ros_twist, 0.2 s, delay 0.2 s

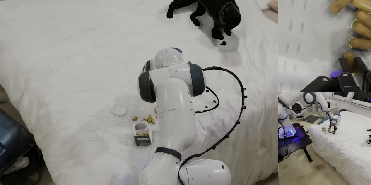R 637 -310 26, 0 0 -100, 94 33 0, 13. Camera -607 420 1454, 67 -31 -68, -42 -91 0

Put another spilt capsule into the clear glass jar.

twist: {linear: {x: 0.008, y: 0.005, z: 0.143}, angular: {x: -0.03, y: 0.02, z: 0.11}}
gripper: {position: 0.000}
